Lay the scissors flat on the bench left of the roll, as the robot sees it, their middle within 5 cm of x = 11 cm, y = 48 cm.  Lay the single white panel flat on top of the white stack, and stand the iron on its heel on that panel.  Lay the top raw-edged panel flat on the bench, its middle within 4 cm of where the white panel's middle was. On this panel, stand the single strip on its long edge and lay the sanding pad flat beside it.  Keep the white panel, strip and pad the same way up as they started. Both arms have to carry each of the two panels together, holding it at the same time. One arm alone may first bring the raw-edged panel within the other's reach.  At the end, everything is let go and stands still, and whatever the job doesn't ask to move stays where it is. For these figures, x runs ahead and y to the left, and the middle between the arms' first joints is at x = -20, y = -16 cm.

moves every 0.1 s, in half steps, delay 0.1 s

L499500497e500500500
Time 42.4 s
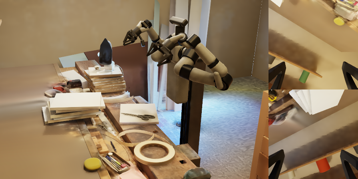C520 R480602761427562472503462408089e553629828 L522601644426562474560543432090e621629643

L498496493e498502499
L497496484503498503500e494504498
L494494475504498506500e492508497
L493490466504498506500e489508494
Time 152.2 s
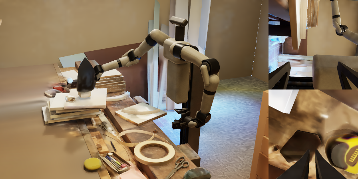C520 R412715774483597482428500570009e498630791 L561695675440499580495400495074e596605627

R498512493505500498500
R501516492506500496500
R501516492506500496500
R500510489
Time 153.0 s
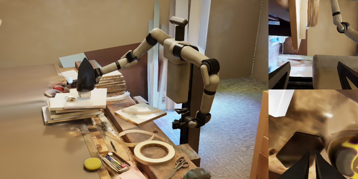C520 R413721773487599489428498570009e495631783 L561695675440499580495400495074e596605627

R498510493
R501514496
R503514497
R504516495
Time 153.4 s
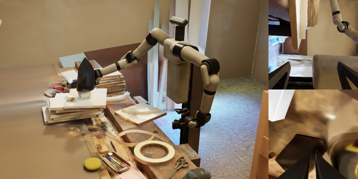C520 R412722772486598488428498569009e495631781 L561695675440499580495400495074e596605627

R503514497
R502514501
R503514499
R503514499
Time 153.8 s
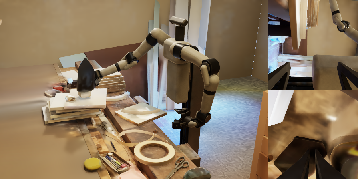C520 R412724772486598488428498569009e494632779 L561695675440499580495400495074e596605627

R501512496
R503514497
R505514498
R500500500
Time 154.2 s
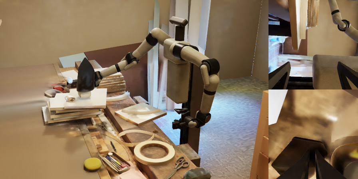C520 R411725772486598488428498569009e494632777 L561695675440499580495400495074e596605627

R500500500
hold
R504506501
R503504499
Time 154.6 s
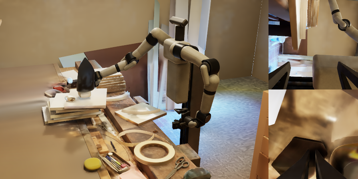C520 R411725772486598488428498569009e494632777 L561695675440499580495400495074e596605627

R504504499
R508506495
R509504493502500501500
R509506488
